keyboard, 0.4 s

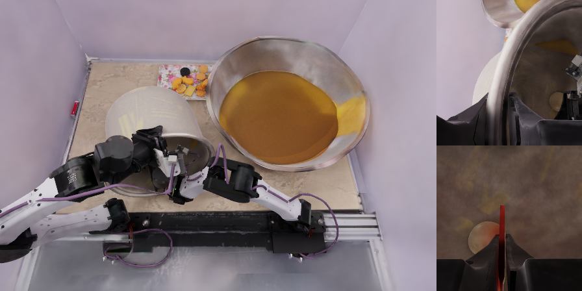R -248 839 425, -37 -6 93, -8 100 3, 6. L -130 641 356, 61 35 71, 13 84 -52, 19. Camera 965, 4 89 45, 100 -4 0

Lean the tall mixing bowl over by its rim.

R> x6 L> x19
